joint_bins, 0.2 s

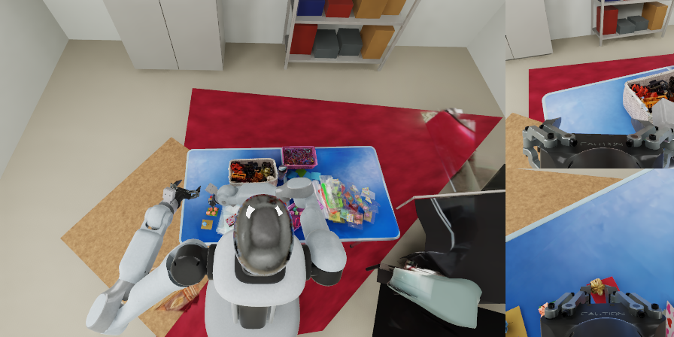R joints 0 92 -75 71 86 -37 27, 414 247 18, 26 38 -89, 86 -51 3, 21. L joints 102 -39 -54 -126 -51 32 2, 417 316 242, 77 -24 -59, -30 -95 -1, 101. Camera -117 35 1432, 46 -2 -89, 0 -100 2

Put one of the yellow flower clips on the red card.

128 128 128 128 128 128 128 27 128 128 128 128 128 128 128 255
